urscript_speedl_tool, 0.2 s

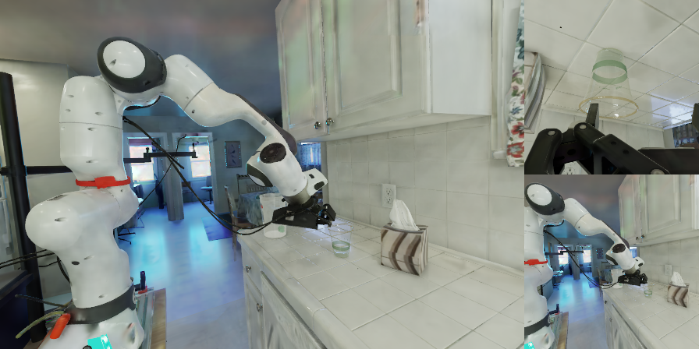R 177 231 709, 44 72 53, -79 3 62, 87. Camera 388, 0 7 100, 100 7 0

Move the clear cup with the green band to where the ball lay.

speedl(in_tool([0.038, -0.059, 0.105, 0.05, -0.42, 0.04]), a=5)
rq_move(0)
